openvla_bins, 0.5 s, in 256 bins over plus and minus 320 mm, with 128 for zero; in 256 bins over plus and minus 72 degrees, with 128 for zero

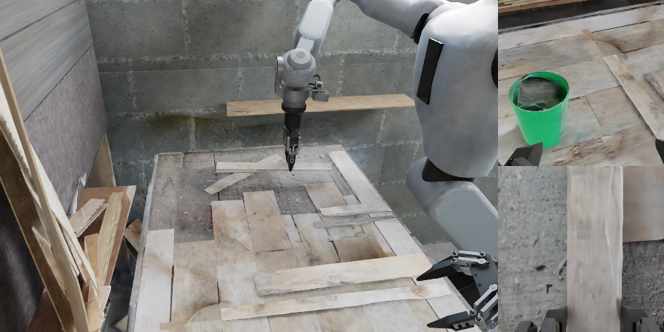R 121 -5 1185, -2 88 48, 6 48 -88, 44. L 275 211 618, -80 42 43, 18 -51 84, 90. Camera 639, 1 -87 -49

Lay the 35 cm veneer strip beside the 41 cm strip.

155 154 81 124 126 126 90 128 128 128 128 128 128 255
